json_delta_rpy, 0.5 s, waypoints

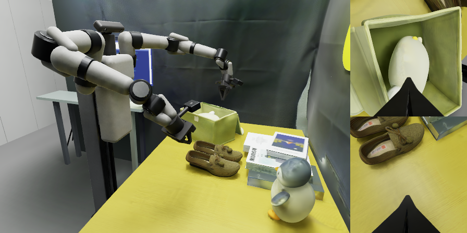R 482 -227 226, 33 55 -77, 86 -52 0, 0. L 517 330 237, -6 -44 -90, -62 -69 37, 0. Base. Camera 668 -887 567, -32 88 -34, 94 34 0

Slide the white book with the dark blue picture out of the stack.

{"right": {"position": {"x": 68.1, "y": 111.8, "z": -47.2}}, "left": {"position": {"x": 110.5, "y": -51.2, "z": -16.9}, "rotation": {"roll": -1.4, "pitch": -28.4, "yaw": 12.1}}, "base": {"forward": 0.0, "left": -0.1, "turn_left": 0.0}}
